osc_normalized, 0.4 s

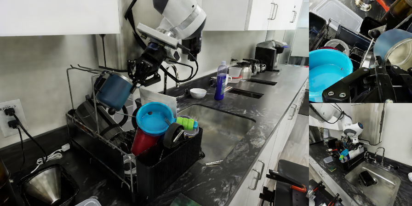R 636 106 289, 13 71 -69, 92 18 35, 6. Camera 254 534 465, 53 -77 -37, -83 -56 -1

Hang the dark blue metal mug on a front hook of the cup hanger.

[-0.002, 0.003, -0.001, 0.006, -0.005, -0.001, 0.25]
